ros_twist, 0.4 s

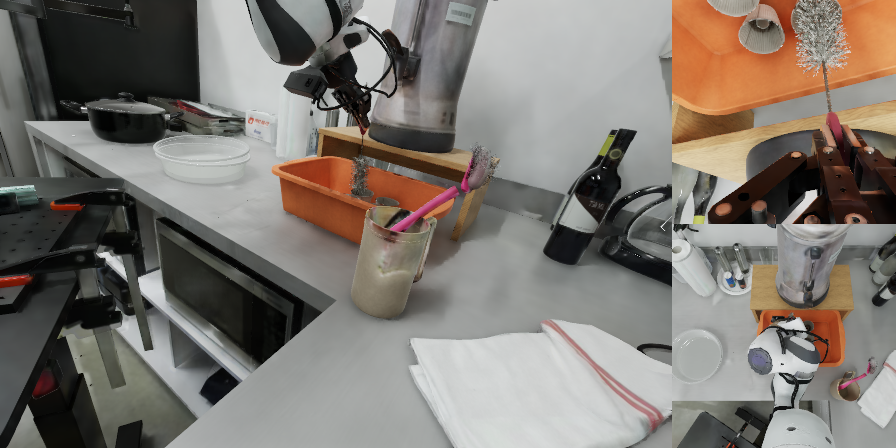R 692 117 226, 66 8 -74, -11 99 2, 9. Camera 318 -512 299, 43 80 -42, 90 -41 14

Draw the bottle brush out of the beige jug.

twist: {linear: {x: 0.000, y: 0.000, z: -0.001}, angular: {x: 0.00, y: -0.01, z: 0.01}}
gripper: {position: 0.000}
